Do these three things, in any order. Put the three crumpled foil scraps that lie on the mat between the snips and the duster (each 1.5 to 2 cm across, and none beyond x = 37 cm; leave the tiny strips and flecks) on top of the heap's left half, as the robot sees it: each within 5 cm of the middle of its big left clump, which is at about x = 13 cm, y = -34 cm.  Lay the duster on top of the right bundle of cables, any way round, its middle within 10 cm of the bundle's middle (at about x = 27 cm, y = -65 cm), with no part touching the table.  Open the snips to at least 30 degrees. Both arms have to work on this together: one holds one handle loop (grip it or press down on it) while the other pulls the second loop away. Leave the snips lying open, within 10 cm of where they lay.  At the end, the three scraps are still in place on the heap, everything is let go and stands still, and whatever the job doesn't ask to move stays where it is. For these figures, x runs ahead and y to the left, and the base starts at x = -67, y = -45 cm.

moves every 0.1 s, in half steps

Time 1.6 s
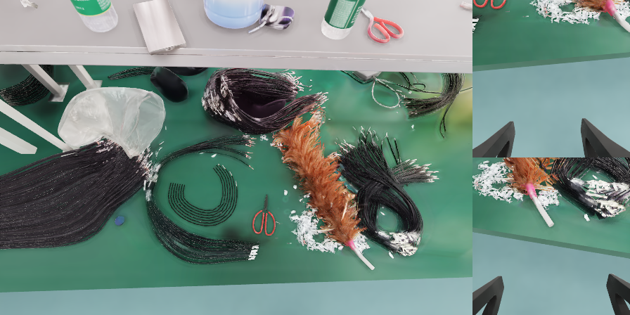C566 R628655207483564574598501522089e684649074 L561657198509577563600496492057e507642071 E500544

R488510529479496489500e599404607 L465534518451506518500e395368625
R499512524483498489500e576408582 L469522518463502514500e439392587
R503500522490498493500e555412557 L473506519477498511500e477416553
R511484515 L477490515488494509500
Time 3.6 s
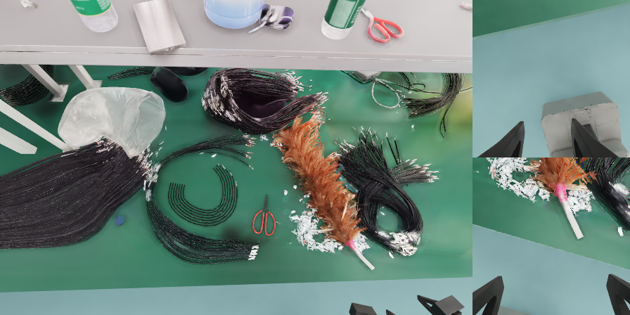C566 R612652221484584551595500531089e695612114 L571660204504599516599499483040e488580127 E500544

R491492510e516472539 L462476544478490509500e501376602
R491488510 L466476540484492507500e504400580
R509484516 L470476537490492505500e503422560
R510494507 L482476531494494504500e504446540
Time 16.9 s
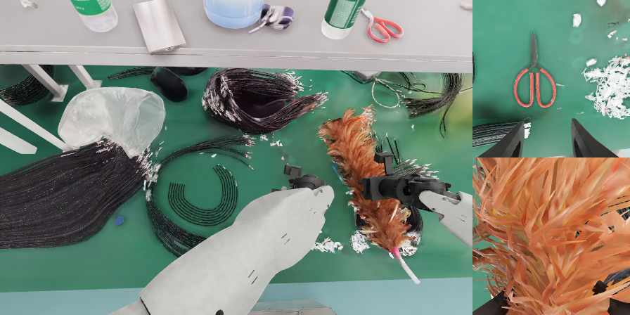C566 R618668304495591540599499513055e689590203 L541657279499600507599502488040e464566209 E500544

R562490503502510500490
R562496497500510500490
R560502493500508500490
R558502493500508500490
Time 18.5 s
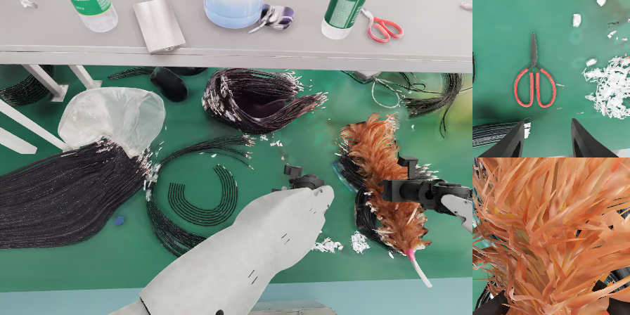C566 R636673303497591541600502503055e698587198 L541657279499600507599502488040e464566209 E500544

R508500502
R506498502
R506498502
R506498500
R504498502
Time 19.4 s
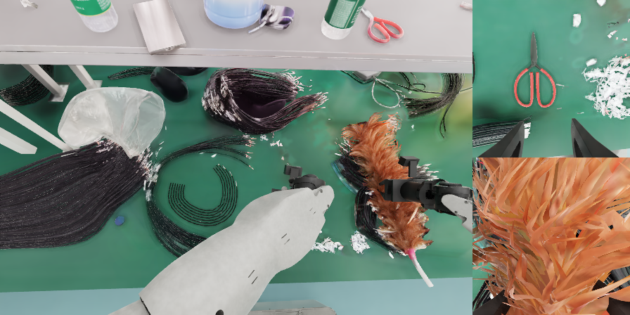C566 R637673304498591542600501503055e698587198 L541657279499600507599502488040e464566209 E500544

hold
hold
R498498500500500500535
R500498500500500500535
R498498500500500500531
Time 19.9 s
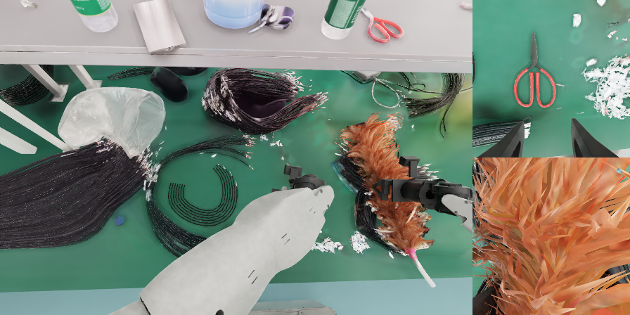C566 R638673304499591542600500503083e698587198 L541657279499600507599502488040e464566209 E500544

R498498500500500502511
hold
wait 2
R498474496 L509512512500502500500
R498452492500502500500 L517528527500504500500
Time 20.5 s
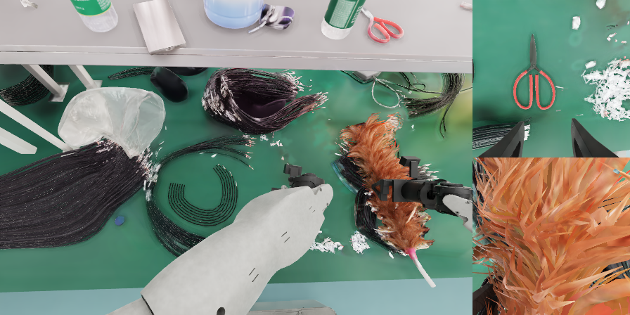C566 R638671303499591542600500502089e699586198 L542658281500600508599501488040e466567210 E500544

R493432482502496500500 L528540539500506500500
R487428475504490500500 L536548540498506500500
R491446478504492500500 L529538528
R485456475506488500500 L529538530498506500500
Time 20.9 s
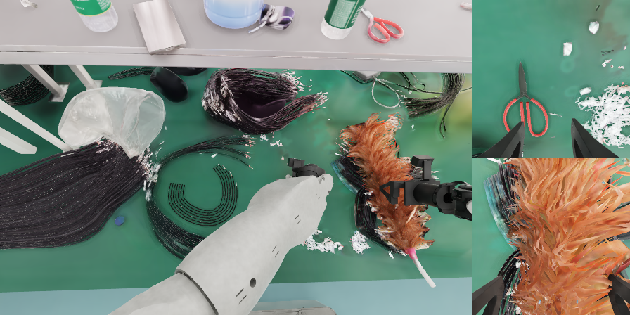C566 R635659299497590544600500507089e705582195 L548666289501600507599501484040e476571215 E500544

R476456469510480501500 L532544538498508498500
R475464473508482502500 L514538535
R479472471508484500500 L527536525498504502500
R483474473508484500500 L531536526
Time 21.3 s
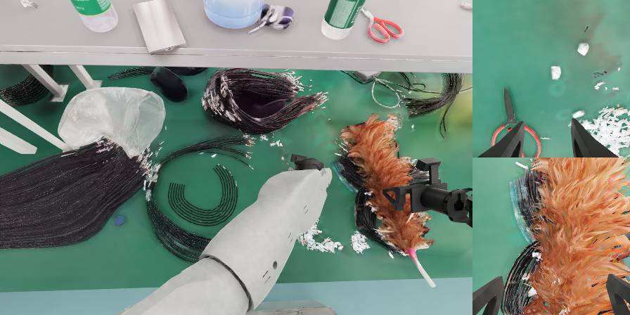C566 R630652295490587549598500519089e709579193 L551674296501600507598501481040e485574218 E500544

R476474469508484502500 L520536531500504502500
R489484481504490500500 L521520515
R498494492 L512520509
L508522506
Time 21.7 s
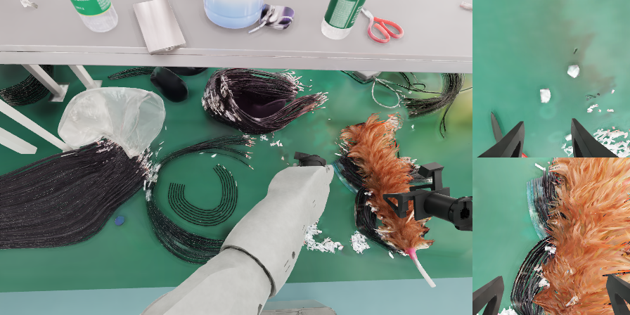C566 R628650291486585551597501525089e711577191 L555678300501600507598500480040e493576220 E500544

L498526504
L502522500
L504518500
L508514502500502500500
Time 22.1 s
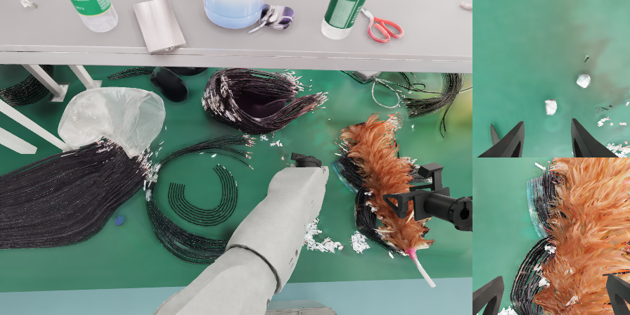C566 R628650291486585551597500525089e711577191 L554682301501600507598501480040e496578220 E500544

L508514500
L504514500e516514495
L502512500e514514495
L502510496
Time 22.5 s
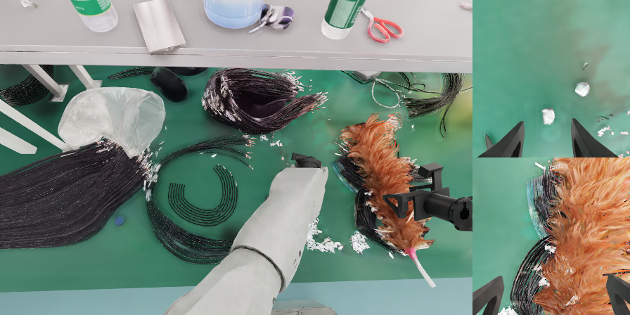C566 R628650291486585551597500525089e711577191 L555685302501600507598501479040e498579220 E500544

L502504494
hold
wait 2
L498508494498502500500
L496516492
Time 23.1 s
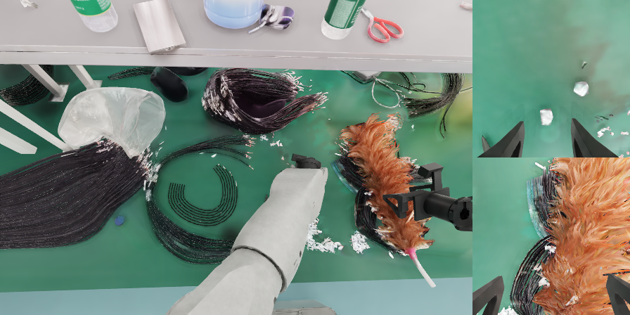C566 R628650291486585551597500525089e711577191 L555686301501600507598500479040e498580220 E500544

L496518492
L498516492
L502508496
L502508500
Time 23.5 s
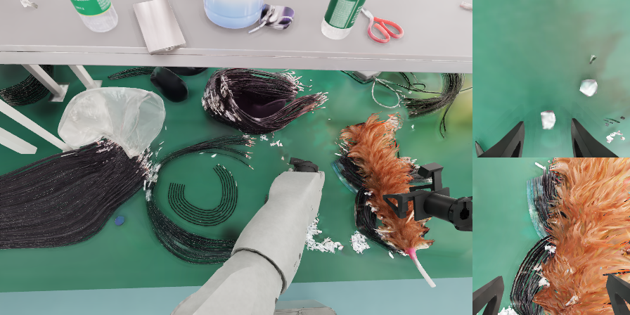C566 R628650291486585551597500525089e711577191 L554689300501600505598500478040e499581219 E500544

L502510502
L502510500
L504508498
L502506500
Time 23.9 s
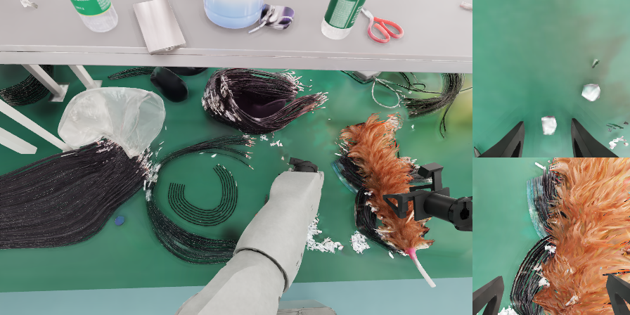C566 R628650291486585551597500525089e711577191 L554690300500600505598501478040e500581219 E500544

L504504500
L504504498
L504504498
L502504500
L502506498
L502506498
L502504500
L502504500
L502504498
L504504498500500500495
L504504500500500500495
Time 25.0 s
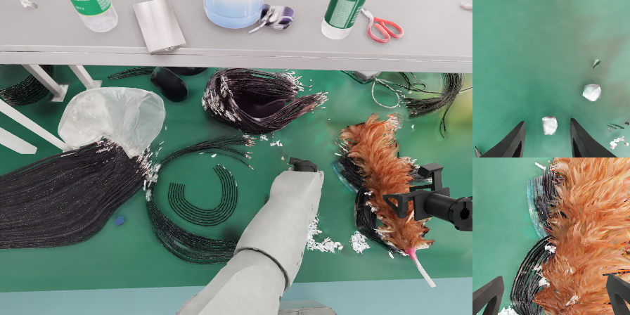C566 R628650291486585551597500525089e711577191 L554690300500600505597501478039e501581220 E500544

L504504498502500500490
L504504496502500500490
L502504496500500500490
L500504496498500500490
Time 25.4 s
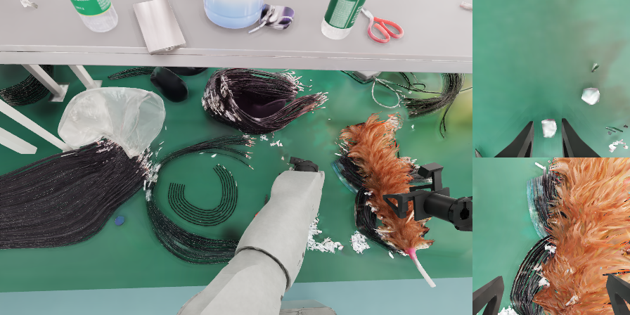C566 R628650291486585551597500525089e711577191 L554690301500600506598502478024e501581220 E500544

L500504494498500500490e502504496
L502502494500500500490
L504502492500498498492
L502502494498500498494
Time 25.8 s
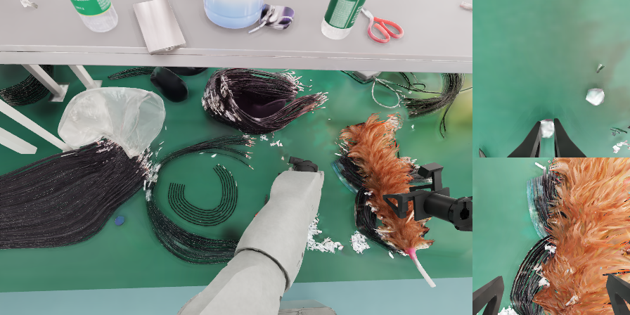C566 R628650291486585551597500525089e711577191 L553690301499600507598502478011e501582219 E500544

L504502494498500498495
L504502494498500498495
L506502492498500498495
L504482494498500498505
L504462494
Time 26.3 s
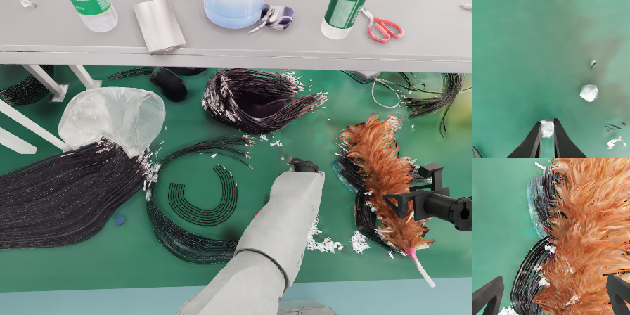C566 R628650291486585551597500525089e711577191 L555689299501600505598501478011e500581219 E500544

L504440494
L494428498
L503446476506500500500
L514468457510500501500
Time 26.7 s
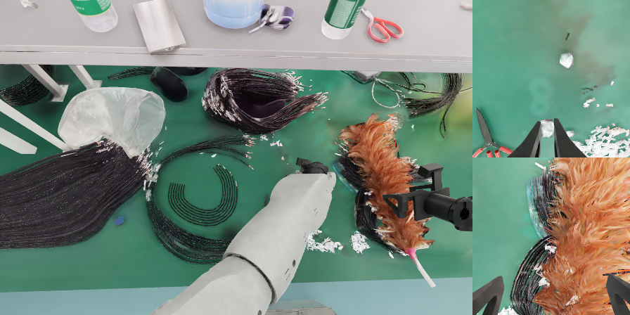C566 R628650291486585551597500525089e711577191 L557679295501600507598501478011e492580217 E500544

L523484445508500498500
L524498433504500500500
L524500433506500500500
L523494439506500498500
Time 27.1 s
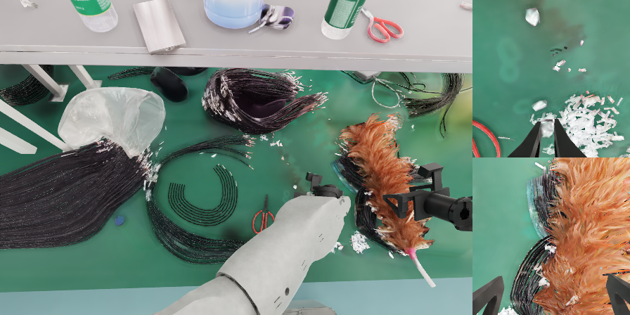C566 R628650291486585551597500525089e711577191 L564679282502599511598501478011e486582213 E500544

L525492439506500498500
L517494445506500500500
L517496451506500500500
L512496465
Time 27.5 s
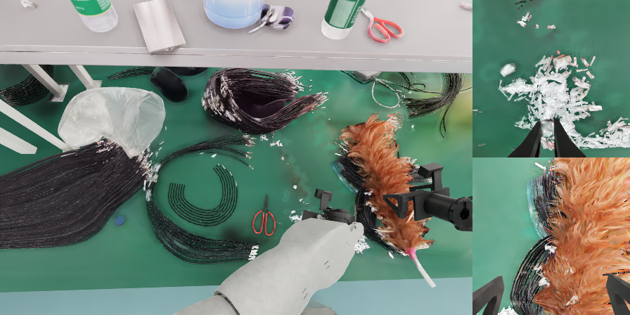C566 R628650291486585551597500525089e711577191 L569680270503599514598500478011e482584209 E500544

L507504480
L502510492504500502500
L500512496
L500514494504500502500
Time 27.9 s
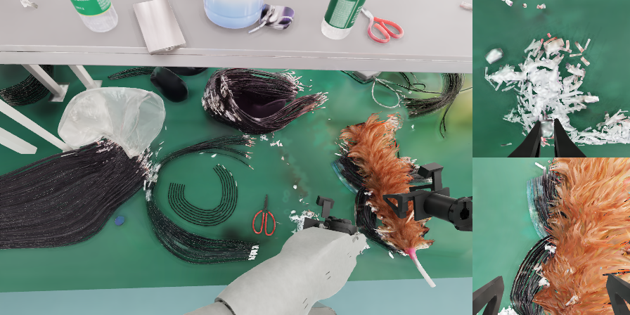C566 R628650291486585551597500525089e711577191 L569682267503599515598501478011e482586207 E500544

L500510496
L502506498
L502504500
L502504502
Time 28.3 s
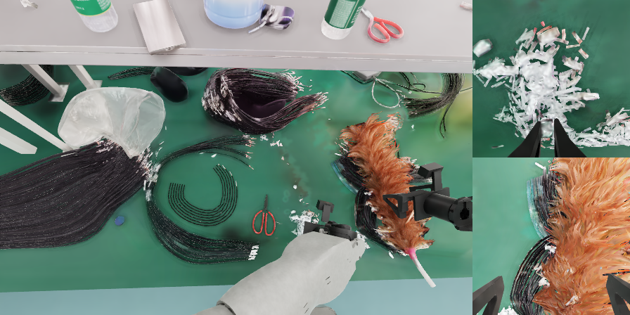C566 R628650291486585551597500525089e711577191 L570685264503599516597501478011e483587206 E500544

L500504502504500500500
L500500504e501508490
L498496506e500506492
L496496504
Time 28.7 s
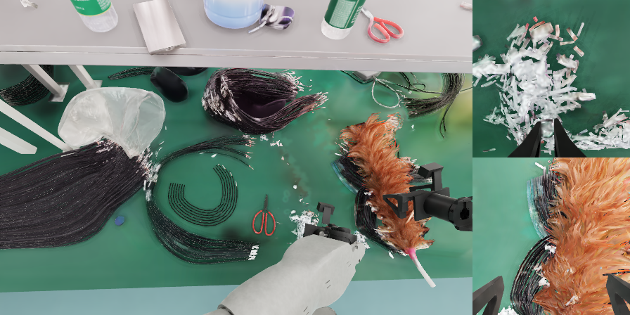C566 R628650291486585551597500525089e711577191 L571686263504599517598500478011e483589204 E500544

L494494508
L493492510
L498494508
L498494506
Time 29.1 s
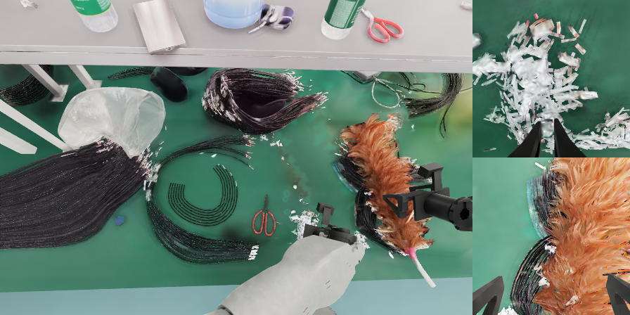C566 R628650291486585551597500525089e711577191 L571687263503599517597501478011e483589204 E500544

L500494504
L500496502
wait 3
L500498500500498500514
L500498500500498500513
L500498500500500500510
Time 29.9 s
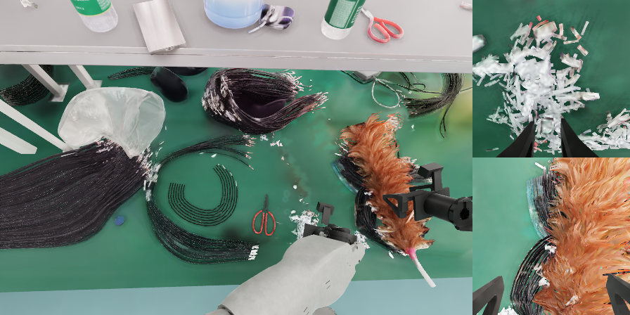C566 R628650291486585551597500525089e711577191 L570686264503599517598501478023e483589204 E500544

hold
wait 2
L500484500500498498500
L500470502
L497466524498504500500
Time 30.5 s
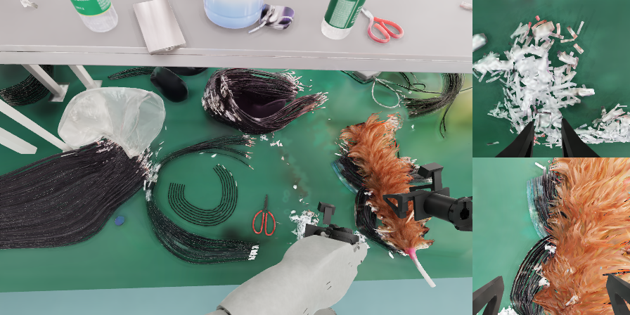C566 R628650291486585551597500525089e711577191 L571684263503599516597501478023e483588205 E500544

L492470548498510502500
L490478572498516502506
L492486582496520502506
L494490576498520504500
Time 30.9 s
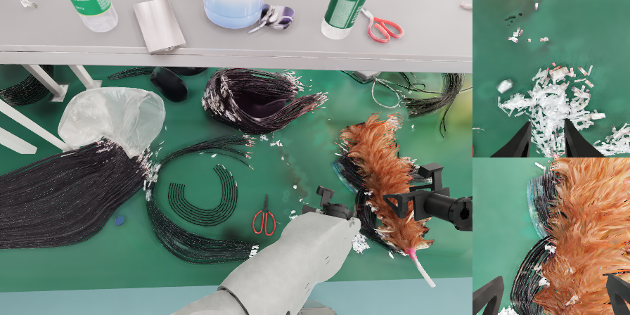C566 R628650291486585551597500525089e711577191 L568681276504599513594500467029e485584211 E500544

L494494574498520504505
L494496574496520504500
L492494570496518504500
L494488576498518504500
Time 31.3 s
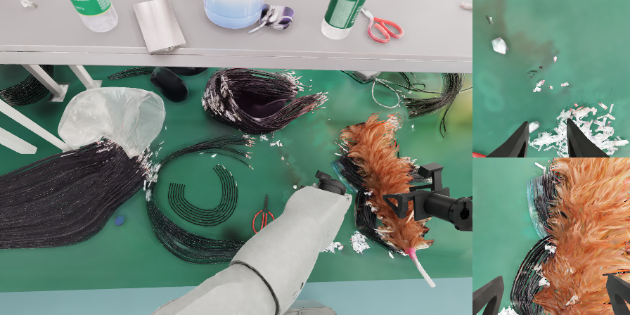C566 R628650291486585551597500525089e711577191 L567682289504600509589500454033e493579218 E500544

L494490572496518504500
L495492566498516504500
L499490548500512502500
L498500536500508502506
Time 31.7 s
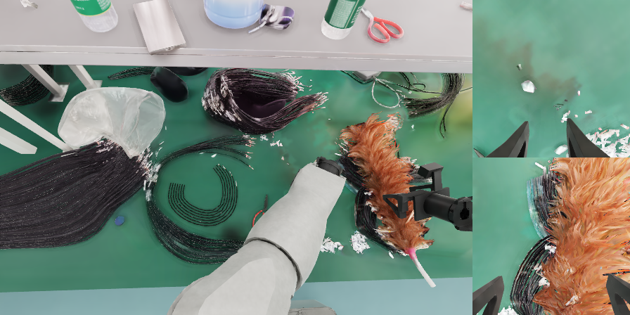C566 R628650291486585551597500525089e711577191 L566681300504600507584501445034e501575224 E500544

L499508526498508502506
L499510524500506502500
L503508518500504502500
L501508514500504500500
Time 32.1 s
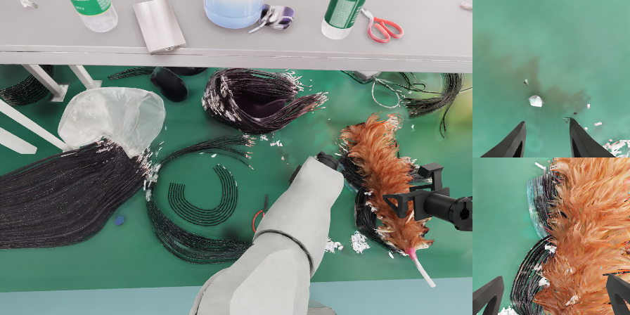C566 R628650291486585551597500525089e711577191 L565684303503600505582501442038e506574226 E500544

L501508514
L499506514500504500500e522510497
L499504518e524512495
L502506508498502500500
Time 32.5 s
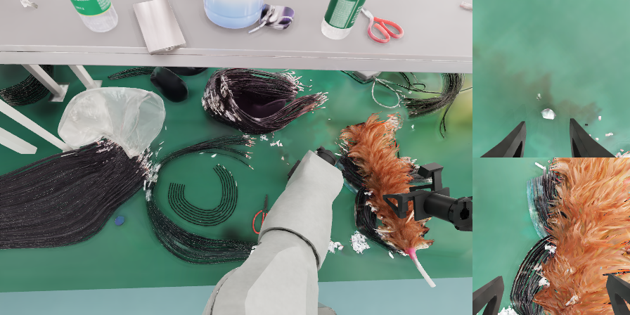C566 R628650291486585551597500525089e711577191 L565684308503600506580501440038e510574227 E500544

L502508498
L502506494
L502500496
hold
